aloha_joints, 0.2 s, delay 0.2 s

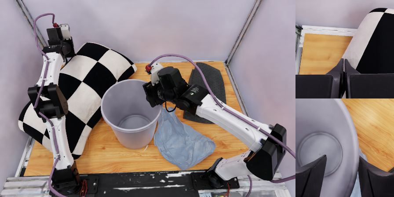R joints 44 80 74 -29 7 3, 304 -37 246, 66 49 -57, 60 -80 1, 50. L joints 8 138 137 -30 3 3, 648 391 193, 85 6 -53, 7 -100 -1, 0. Camera -147 0 868, 57 -2 -82, -3 -100 1
[0.140, 2.409, 2.386, -0.523, 0.056, 0.046, 0.00, 0.769, 1.404, 1.297, -0.499, 0.114, 0.047, 0.57]

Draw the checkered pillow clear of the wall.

[0.092, 2.375, 2.253, -0.460, 0.048, 0.052, 0.00, 0.770, 1.419, 1.378, -0.584, 0.091, 0.053, 0.60]
